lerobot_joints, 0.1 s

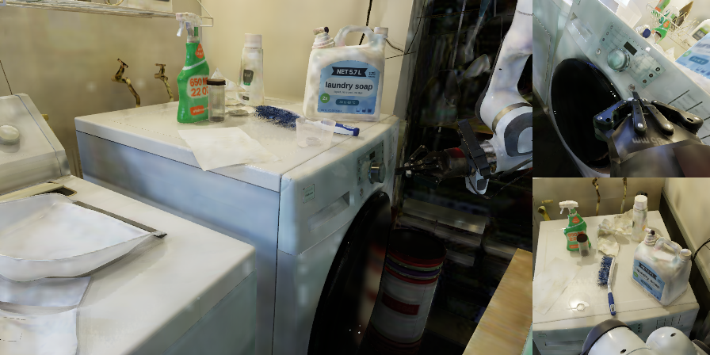R joints -38 31 -19 -132 86 92 -19, 435 -228 -97, 75 62 -24, 63 -53 57, 0. Camera 90 641 216, 64 -67 -37, -71 -70 4
{"j1.pos": -37.9, "j2.pos": 31.2, "j3.pos": -18.8, "j4.pos": -131.9, "j5.pos": 85.8, "j6.pos": 92.3, "j7.pos": -19.1, "grip.pos": 0}

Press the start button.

{"j1.pos": -35.9, "j2.pos": 25.9, "j3.pos": -18.4, "j4.pos": -139.2, "j5.pos": 88.0, "j6.pos": 95.8, "j7.pos": -22.2, "grip.pos": 0}
